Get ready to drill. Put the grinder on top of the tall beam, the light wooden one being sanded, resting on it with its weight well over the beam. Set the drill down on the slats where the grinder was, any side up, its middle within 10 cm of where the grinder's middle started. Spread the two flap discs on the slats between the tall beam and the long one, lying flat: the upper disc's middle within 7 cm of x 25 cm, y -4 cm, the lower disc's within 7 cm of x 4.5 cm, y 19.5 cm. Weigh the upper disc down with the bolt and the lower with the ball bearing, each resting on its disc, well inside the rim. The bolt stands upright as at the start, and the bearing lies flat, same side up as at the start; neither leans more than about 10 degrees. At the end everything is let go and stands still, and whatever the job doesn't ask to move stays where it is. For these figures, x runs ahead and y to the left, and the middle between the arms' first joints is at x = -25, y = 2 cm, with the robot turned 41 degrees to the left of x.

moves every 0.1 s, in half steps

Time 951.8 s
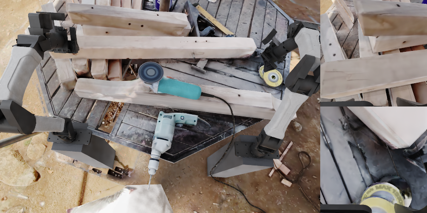C566 R646713400472595515564507577073 L404675396504568574600500495074

R500472525521490500500
R500472522518492500500
R500472522518494500500
R500474521516496501500
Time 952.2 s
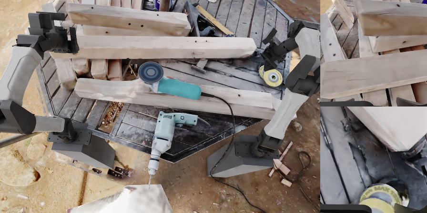C566 R646712401471594518561504579073 L404675396504568574600500495074

R501480515513498500500
R500490509506498499500
hold
R499510498
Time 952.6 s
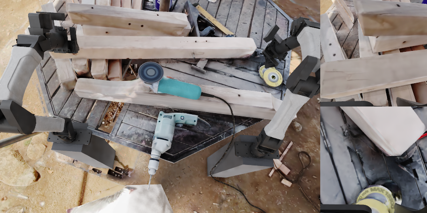C566 R646708403471593523560499580073 L404675396504568574600500495074

R501510497
R501510497
R501510497
R501510497
R501510497
R501508497
R501508497
R501508497
R503538496
R504566498
R504588500
R506588508
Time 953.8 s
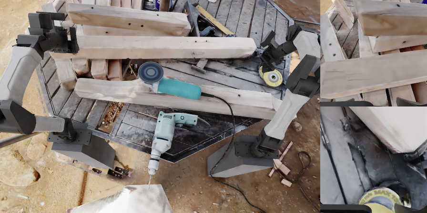C566 R645717401470593519560503580073 L404675396504568574600500495074

R507560517505500497500
R508534519508500498500
R508512519508500498500
R506504515507500496500
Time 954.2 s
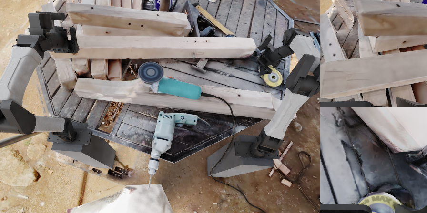C566 R646723402470593521560502580073 L404675396504568574600500495074

R519506497507500501500
R532506483507500505500
R543502471508500507500
R556502460506502508500
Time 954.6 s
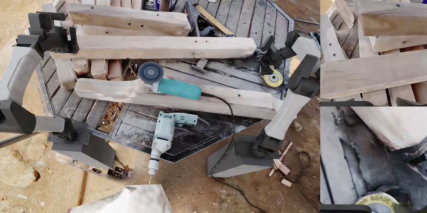C566 R649723402468591525559499580073 L404675396504568574600500495074

R557504454506504511500
R549506452507502512500
R546508458506500511500
R543510466503498510500
